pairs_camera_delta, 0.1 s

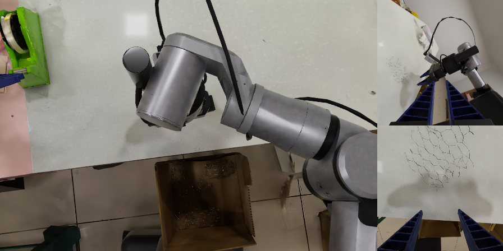R -17 -19 791, -3 9 100, 97 -24 5, 64. L -281 -78 613, 97 -25 4, 12 32 -94, 22. Camera 849, 2 -9 -100

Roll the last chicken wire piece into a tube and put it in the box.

R: position x=-7 y=-15 z=+5 rotation rx=-0.1 ry=+0.3 rz=+2.4 grip=+3 | L: position x=+0 y=+0 z=+0 rotation rx=+0.0 ry=+0.0 rz=-0.1 grip=+1
